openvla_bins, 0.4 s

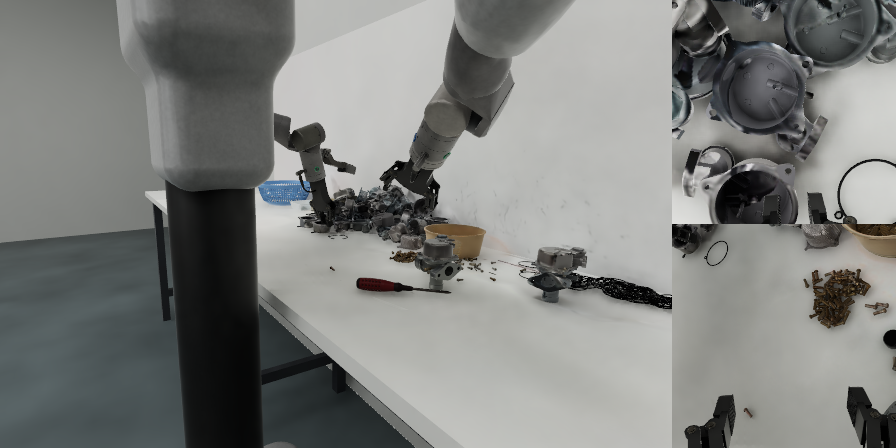R 130 -52 762, -10 42 90, 84 51 -15, 72. L -26 -4 1190, 20 89 42, 66 19 -73, 18. Camera 259, 0 -98 -19

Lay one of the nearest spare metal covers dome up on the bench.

128 128 128 128 128 128 254 128 135 129 130 128 128 0
